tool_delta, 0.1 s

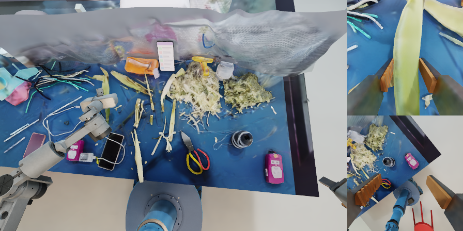R 343 460 -67, 2 95 32, 66 23 -71, 68. L -407 756 320, -24 80 55, 97 15 22, 34. Camera 800, -8 96 28, 100 9 0

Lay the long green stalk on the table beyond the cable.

R500500500 L498504498499500501466
